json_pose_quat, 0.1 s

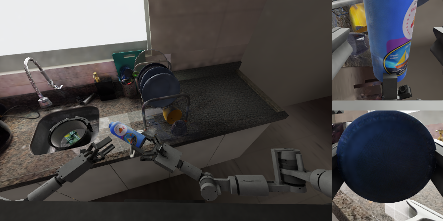R 439 125 165, 43 89 17, 90 -44 0, 60. L 420 240 182, 73 -69 0, -13 -14 98, 71. Base. Camera 106 -1 758, 66 0 -75, 1 -100 1
{"right": {"position": [0.439, 0.125, 0.165], "rotation": [0.404, -0.548, -0.342, -0.648], "gripper": 0.060}, "left": {"position": [0.420, 0.240, 0.182], "rotation": [0.619, 0.674, 0.218, 0.339], "gripper": 0.071}, "base": [0.000, 0.000, 0.000]}

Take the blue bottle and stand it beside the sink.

{"right": {"rotation": [0.404, -0.548, -0.343, -0.647], "gripper": 0.049}, "left": {"position": [0.444, 0.223, 0.181], "rotation": [0.617, 0.675, 0.217, 0.341], "gripper": 0.073}}
